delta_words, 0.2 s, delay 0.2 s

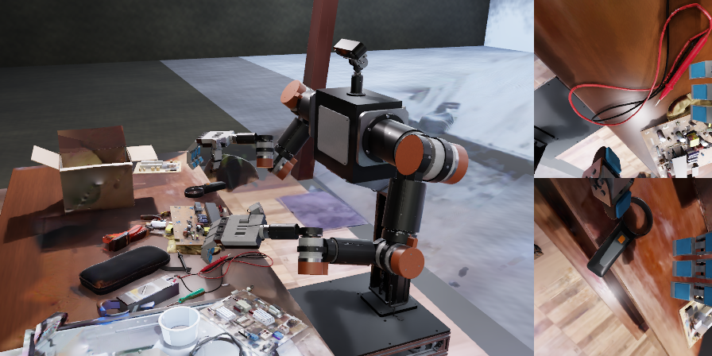R -254 730 2127, 0 100 0, 64 0 -77, 82, tips -101 -51 144, -127 -151 145, -99 -168 142, -70 -181 139. L -68 774 1514, 23 86 45, -93 33 -15, 125, tips -103 41 146, -145 186 137, -117 205 135, -85 218 135. Base. Head 0 40. Camera 838, 0 34 94, 100 0 0

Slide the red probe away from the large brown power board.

R right 0 tipaway 0 open 2t500499500i501501500m501501500r500500500 L right 12 near 8 close 1t500500500i500500500m500500500r500500500 B500500500
